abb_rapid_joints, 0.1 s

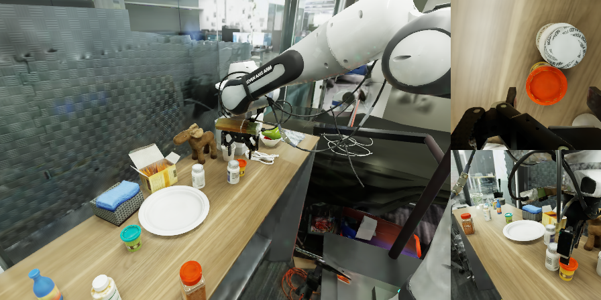R joints -10 18 -15 -106 4 123 56, 568 -260 84, -1 0 -100, 99 11 -1, 73. Camera 301 429 530, 37 -79 -49, -90 -43 0
MoveAbsJ [-10.2,17.9,-15.4,-106.0,4.0,122.6,55.7], vmax, fine, tool0;
g_MoveTo 72.9;

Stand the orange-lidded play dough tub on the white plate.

MoveAbsJ [-9.7,17.4,-16.0,-106.9,4.5,123.3,55.5], vmax, fine, tool0;
g_MoveTo 73.0;
